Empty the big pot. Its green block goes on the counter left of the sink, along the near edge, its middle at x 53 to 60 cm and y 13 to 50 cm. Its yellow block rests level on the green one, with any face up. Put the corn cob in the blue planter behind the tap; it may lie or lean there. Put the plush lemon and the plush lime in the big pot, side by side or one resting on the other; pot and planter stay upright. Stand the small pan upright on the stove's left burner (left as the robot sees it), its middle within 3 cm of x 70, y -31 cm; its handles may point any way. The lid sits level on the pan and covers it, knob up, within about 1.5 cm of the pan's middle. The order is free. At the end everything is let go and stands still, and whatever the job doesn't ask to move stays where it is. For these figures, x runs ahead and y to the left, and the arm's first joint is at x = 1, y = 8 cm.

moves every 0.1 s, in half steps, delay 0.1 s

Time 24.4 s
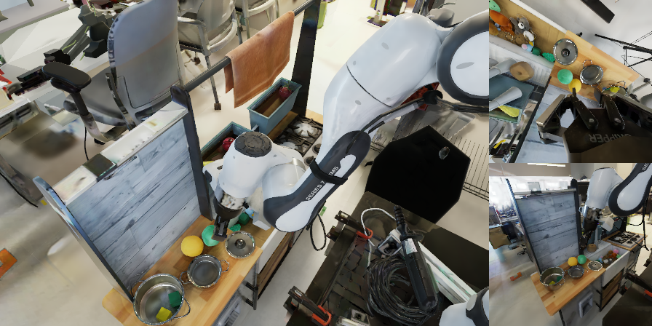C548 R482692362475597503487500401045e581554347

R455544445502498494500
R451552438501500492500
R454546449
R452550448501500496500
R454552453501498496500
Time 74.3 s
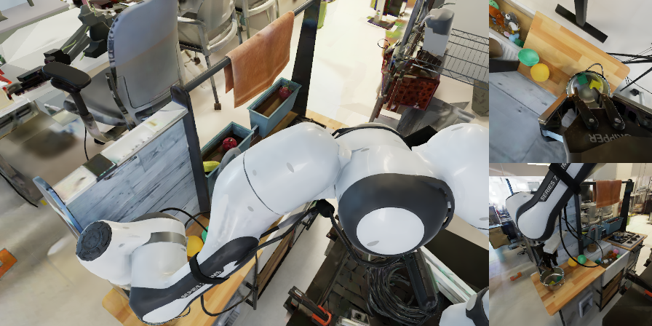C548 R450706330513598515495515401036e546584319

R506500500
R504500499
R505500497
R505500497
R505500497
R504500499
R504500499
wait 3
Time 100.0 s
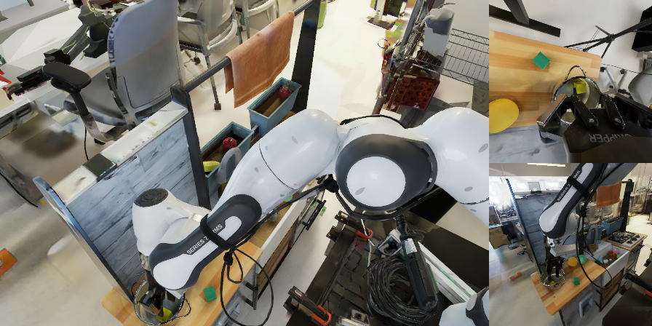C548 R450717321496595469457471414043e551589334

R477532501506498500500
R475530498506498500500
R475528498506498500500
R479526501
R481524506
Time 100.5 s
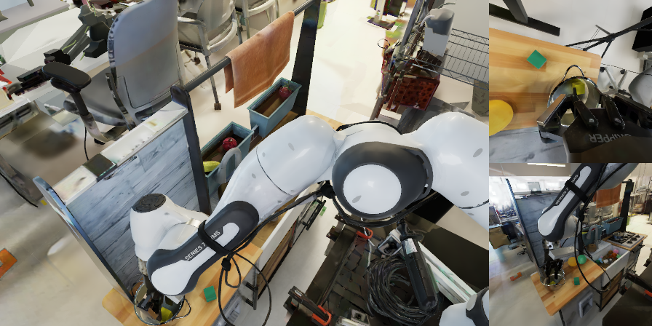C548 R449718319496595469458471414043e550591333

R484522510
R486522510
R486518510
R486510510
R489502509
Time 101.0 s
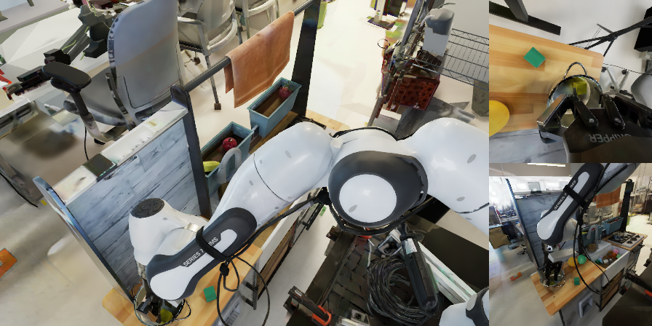C548 R448721319496596471459472413043e549593332

R493494508
R497492508
R501492504
R504496501
R505498497
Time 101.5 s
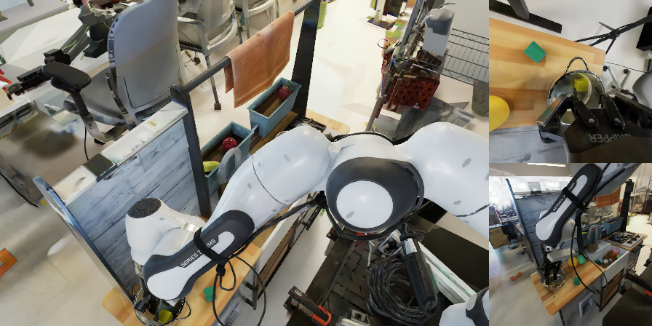C548 R446722321496596472459473413043e549595331

R505498497
R505498497
R505498497
R505498497
R505498497
R505498497
R505498497
R503496499
R503496499
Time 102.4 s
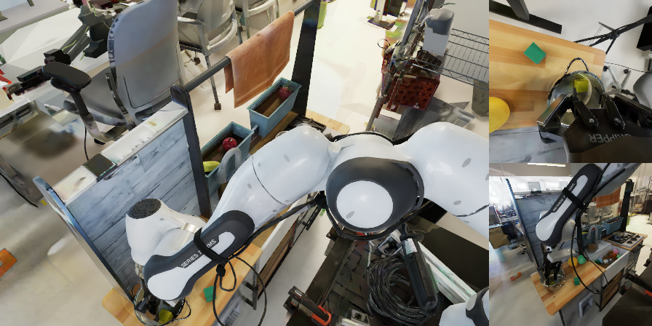C548 R447722320497596472458473413043e549595331

R502496501
R500496500
R500496500
hold
R499502502
R499508502
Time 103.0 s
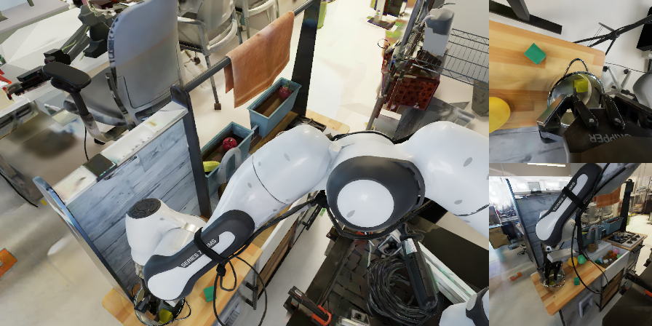C548 R447721320497596472458473413043e549595331

R497512501
R497516501
R496520501
R494524500
R493528502
R491532501
R491536503
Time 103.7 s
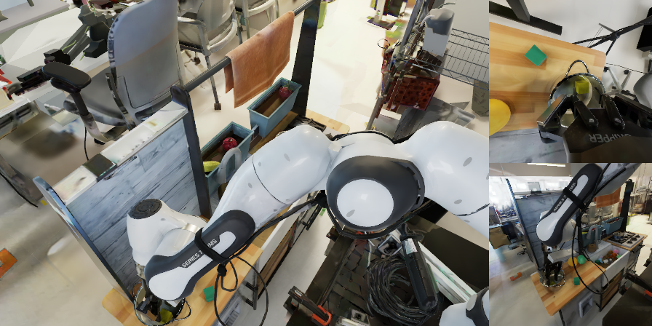C548 R448722320498596472458473413043e549595331

R488538504
R485534508
R480536508
R479536508
R479534508
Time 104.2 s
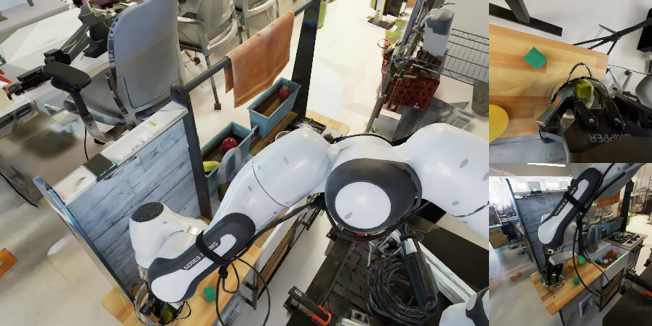C548 R449725320498596471458473413043e549597331

R477530507
R477526507
R477522507
R477522505
R477522505
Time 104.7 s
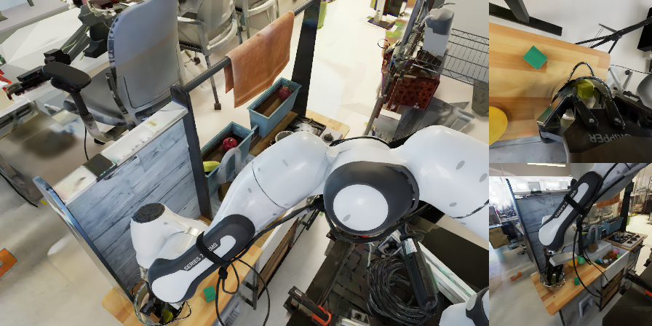C548 R449727320498596471457473414043e549598331

R479518506
R480512508
R484502511
R488496511
R493492508
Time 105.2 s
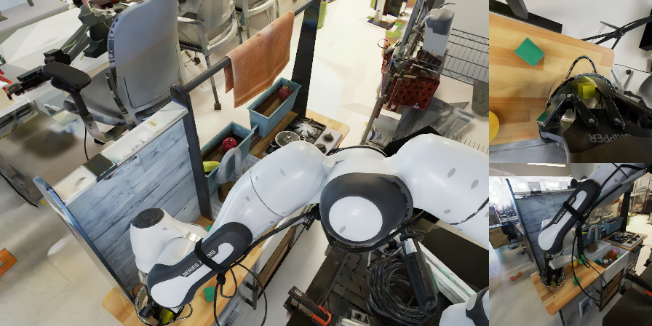C548 R447730320497596472458473413043e548602330

R499492504
R503494499
R506496496
R506498496
R506498496
R506498496
R505498497
R505498497
R505498497
R505498497
R505496497
R505496497
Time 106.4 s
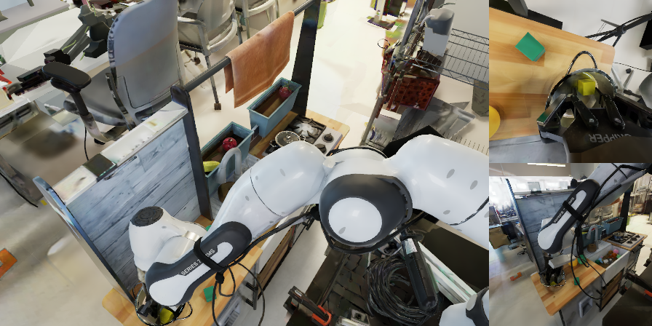C548 R446730321496596472459473413043e548603330

R504496499
R503496499
R502494501
R502494501
R502494501498502499460
R502496501498502499460
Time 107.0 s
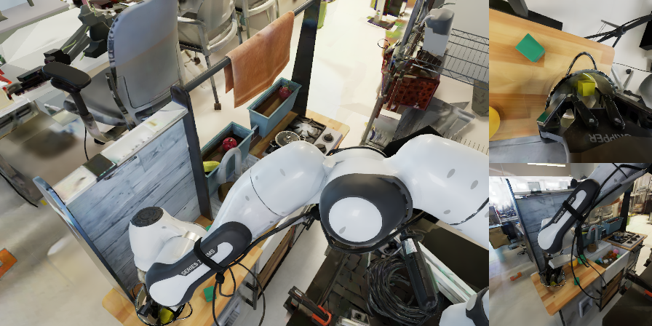C548 R446729321496596472459473413040e548602330

R502498501498502499460
R502500501500502500467
R503502499500500500468
R501504498500500500468
R500504500
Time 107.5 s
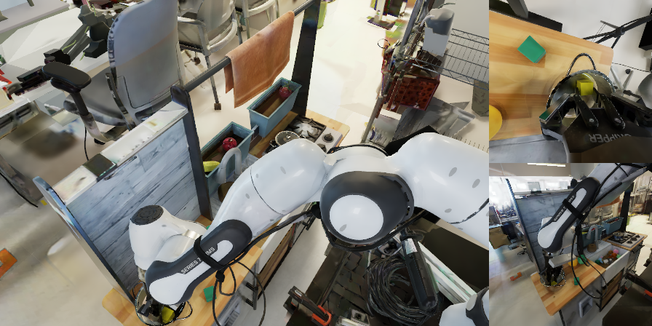C548 R446729321497596472458473413032e548601330

R498504499
R498504499
hold
R503486499
R509468499
R513448498
R513428500
R511406499
R509392497
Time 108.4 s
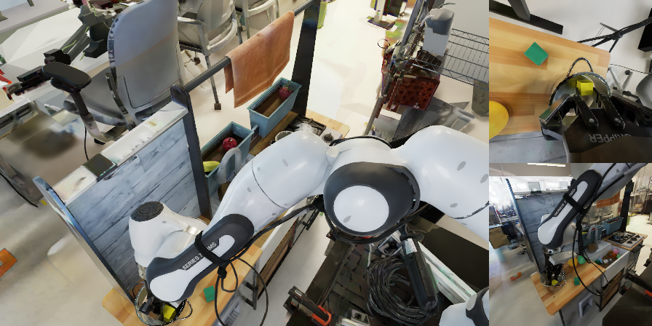C548 R448724321497596472459473413032e549596331

R520392502499510502490
R531398508500518500490
R547430518502532501490
R557458525502542501490
R565484528504548501490
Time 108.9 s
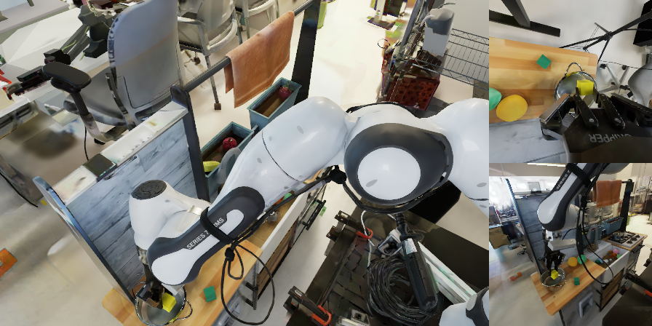C548 R451709323495596472451473417032e553581334

R569496533504552499490
R568498535504552499490
R565494534504552501490
R561492533503552503490
R561490533501552503490
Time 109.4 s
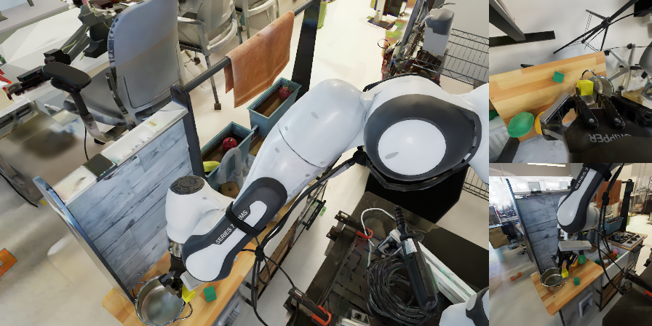C548 R464711331486596477425475439032e559571336

R556492529501552504490
R550494527501552504490
R541506522501542504490
R530516516501530503490
R514512509501518503490
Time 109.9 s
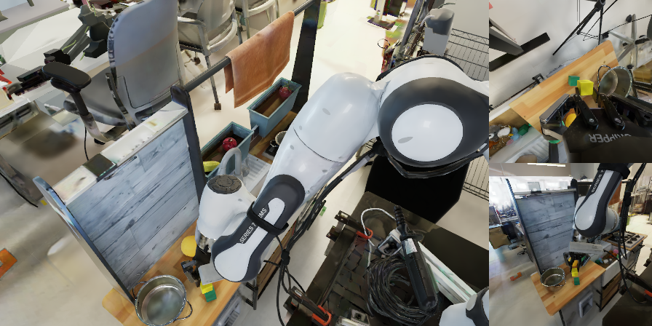C548 R475713337480596481411474462032e562566337

R499516502501510504490
R486518498501506504490
R480522496501504504490
R477526494
R474526496
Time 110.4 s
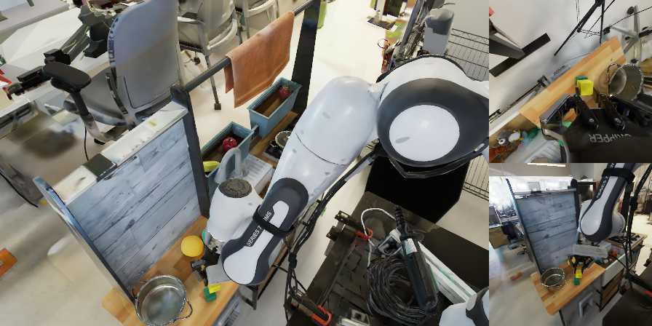C548 R479717338480596482409475467032e562567338

R472520495
R468520496
R465520497502500507490
R465522499502500507490
R465520499
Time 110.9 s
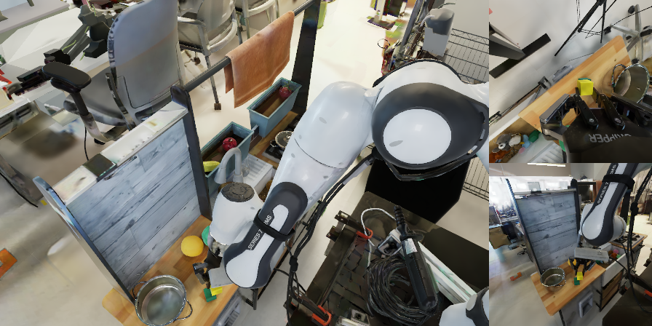C548 R480720338480596482409475468032e561569339

R465516499
R463512498
R463508498
R462506500
R469506498
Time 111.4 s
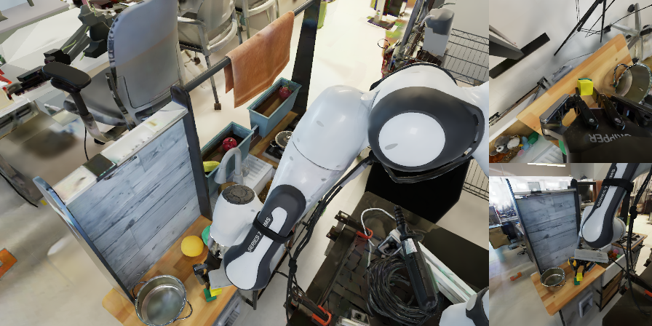C548 R479721338479596482409474469032e560570339

R477506499
R489506501
R497504501
R503502503
R504502501
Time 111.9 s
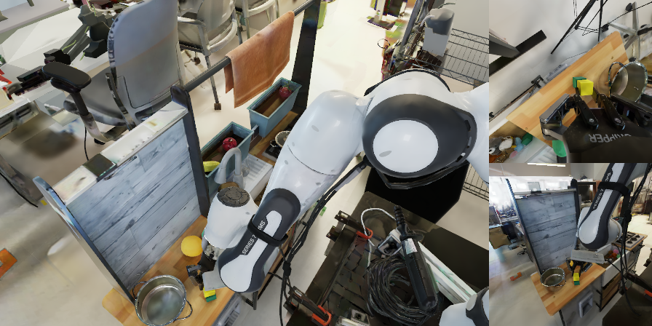C548 R475722337477596483409472468031e559572338

R504502501
R504502501
R504502501
R504502501
R504502501501500498522
R504502501501500498522
R504502501501500498522
R503500499500498500516
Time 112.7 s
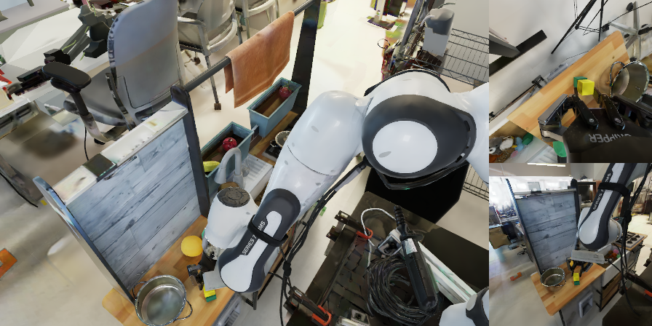C548 R476723338477596483409473468042e559572338

R497494497500498500507
R495490496
R495490496
R497492497
R499494496
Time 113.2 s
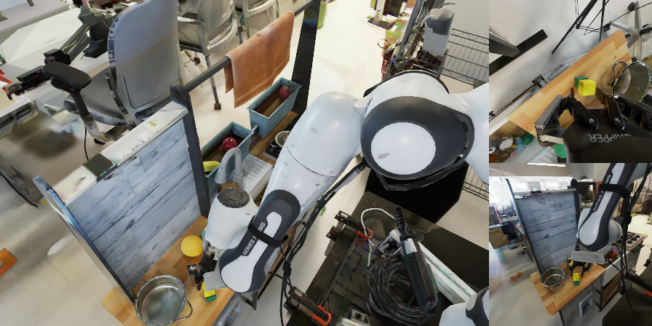C548 R476723338478596483409473467054e559573338

R501494498
R503494497
R503494499
R509472499
R517448499
R517422506
R522404511
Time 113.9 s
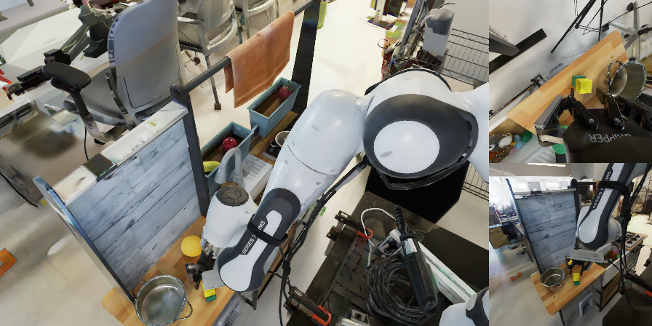C548 R474719338477596484410473467054e560570338

R520420515504486499506
R520444517513472500506
R517470518518460502511
R515488520523454501506
R511496529525450502511
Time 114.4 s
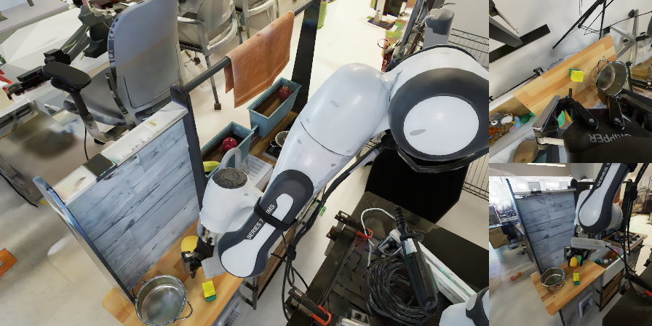C548 R474708342477597487416474452066e564562336

R508496534527450502506
R500492538528448503511
R493490542528448505506
R488490542528448505511
R484490543527448507506
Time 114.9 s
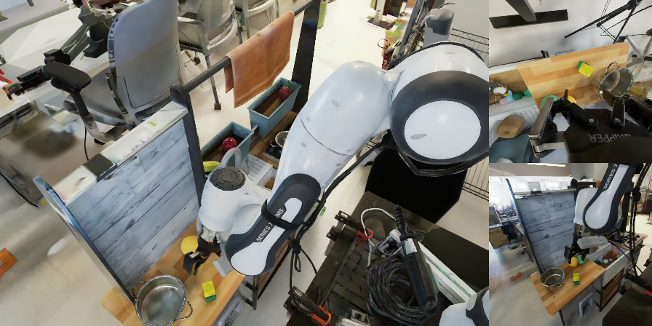C548 R474706347479598495436483425080e563561335

R484492543528448505505
R484492543528448503500
R484492543527448501500
R482492542528448499500
R482492542528448499500
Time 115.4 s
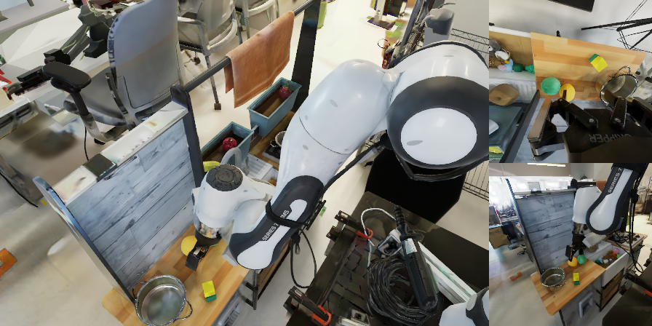C548 R472705354478597503459494409085e563561334

R482494542528448497500
R483498539529446495500
R484500537527446494500
R484504535527448494500
R485510533527448494500
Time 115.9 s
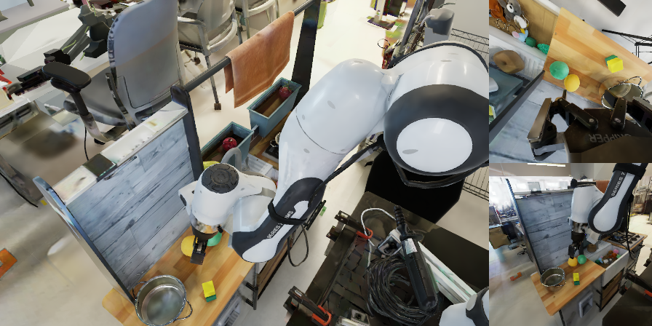C548 R469702360477596513492512401085e561561332

R484518529520462496500
R482526522513474498500
R481530519506484500500
R482532517504488501500
R481532519504490501500
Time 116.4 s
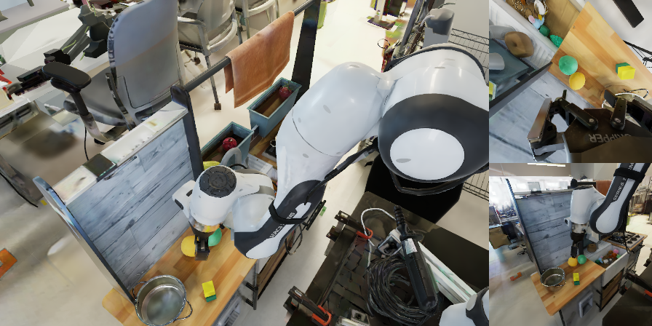C548 R468703364477596518507520402085e560563331

R481532519504490501500
R482528515503492503500
R484522511501492503500
R487518508501494503500
R487516506501494503500
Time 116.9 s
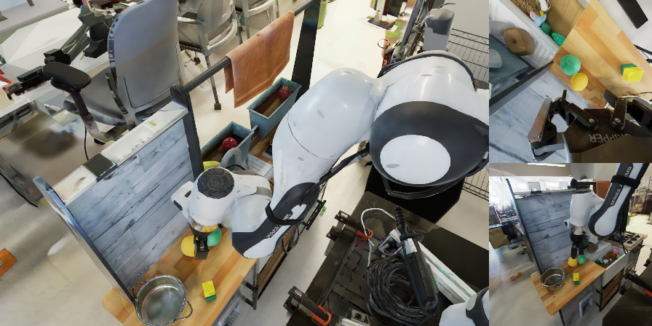C548 R467706366477596519509521403085e559566332

R490514505501494503500
R491514503501494503500
R492514504
R495510503
R495506503
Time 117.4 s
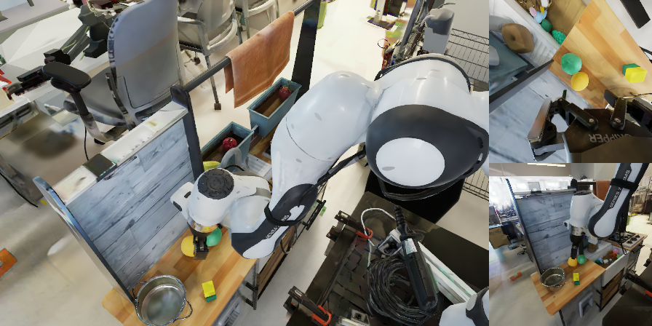C548 R466707366476595518510521403085e558567332

hold
hold
R501496498
R503496499
R504498499
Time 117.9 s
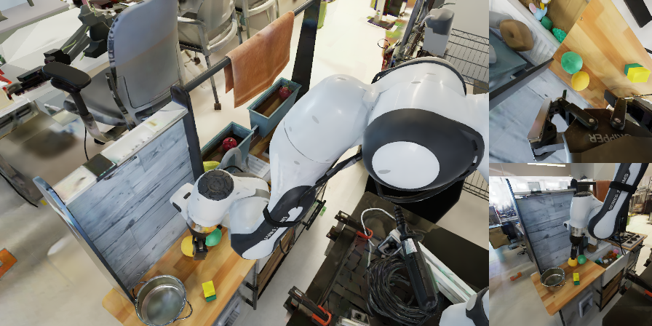C548 R465708366475595519511522403085e558568332

R504498499
R504498499
R503498499
R503498499
R503498499
R503498499
R503498499
R503498499
R503498499
R503498499
R503498499
R503498499
R498522506
R492548512
R486568516
R479578518
R470578520
R469564517
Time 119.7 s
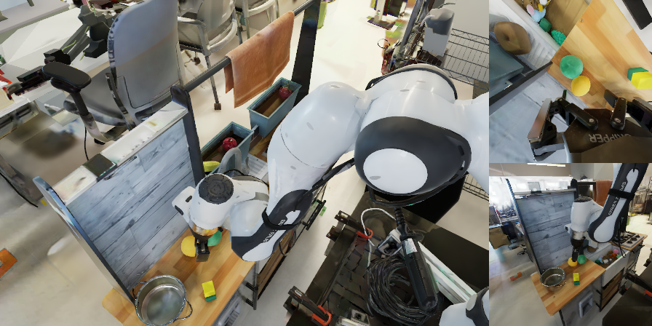C548 R466715368477596518511521403085e556573333

R469554517
R470546515
R472540514
R475538513
R477536511
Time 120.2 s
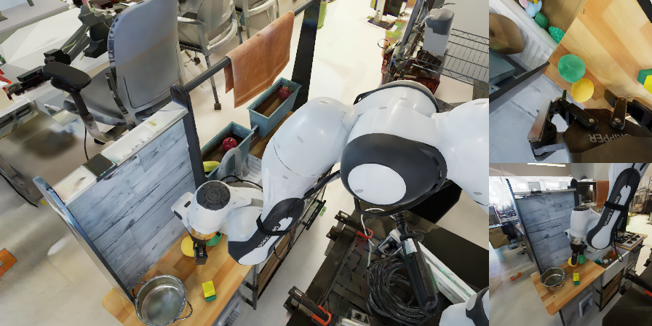C548 R464721369477596518511521403085e554580335

R479536512
R479536512
R480530510
R482526509
R484520510
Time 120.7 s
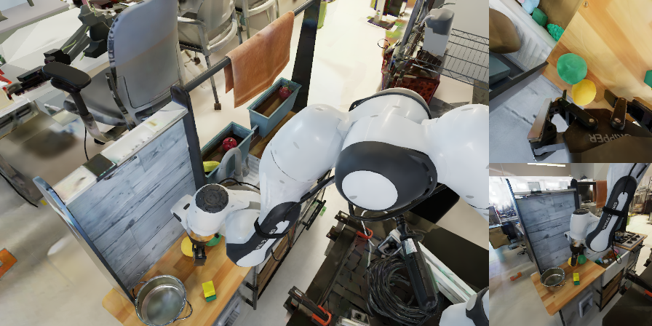C548 R463725370477595519510521403085e553583335

R485516508
R487516508
R487516506
R490516505
R492512504
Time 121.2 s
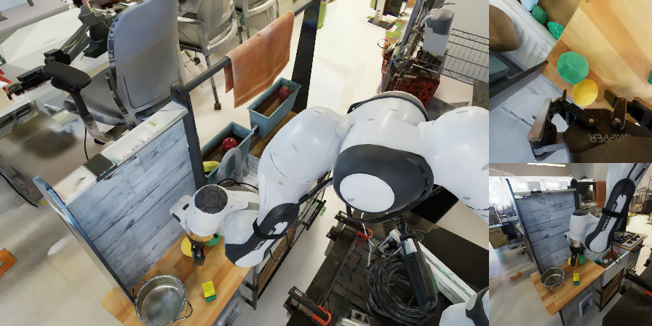C548 R462726370476595519511522403085e553585335

R495506503
R496500501
hold
R500496500
R503496499
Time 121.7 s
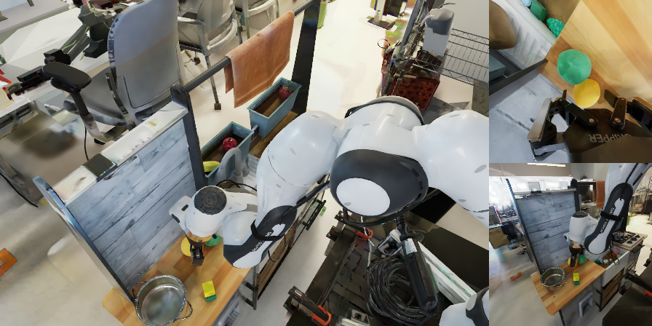C548 R461727371475595519511522403085e552587335

R503498497
R503498497
R503498497
R503498497
R503498497
R503498497
R503498497
R503498497
R503498497
R503498497
R503498497
R503498497
R503498499
R503496499
R503496499
R501496498
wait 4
